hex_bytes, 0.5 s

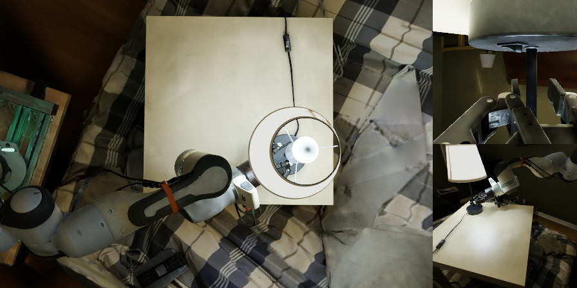R 208 1391 58, 82 31 48, -50 0 87, 36. Camera 1895, 0 100 6, 100 0 0

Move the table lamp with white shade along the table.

80A7FC7F87FD8067F6FFF
